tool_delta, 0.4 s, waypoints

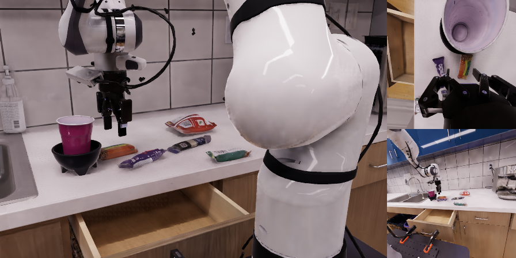R -215 299 959, -2 100 1, -67 -2 74, 71. Camera 568, 0 29 96, 100 0 0

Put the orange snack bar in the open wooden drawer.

R489530509503499514501
